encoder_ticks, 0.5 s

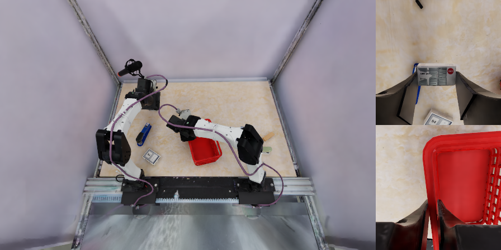R joints 62 113 96 -57 25 49, 240 46 116, 47 3 -88, 15 -99 5, 12. L joints -9 95 82 -41 -2 -4, 409 246 172, 57 -5 -82, -9 -100 0, 54. Camera -159 18 973, 49 3 -87, 0 -100 -3
2756,3335,3136,1405,2336,2603,12,1947,3134,2982,1580,2024,2007,54

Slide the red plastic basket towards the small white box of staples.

2787,3496,3396,1264,2418,2783,14,1948,3111,2977,1580,2028,2015,51
